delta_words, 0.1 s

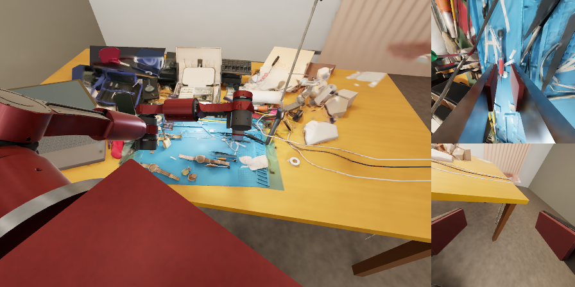R 576 566 2, 57 33 75, 82 -29 -50, 92. L 95 605 634, 5 86 50, -9 50 -86, 16. Base. Head 37 49. Camera 656, 0 75 66, 100 0 0

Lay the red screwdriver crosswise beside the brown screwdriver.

R right 0 L right 2 away 2 tipaway 0 close 2 B500500500 E499500
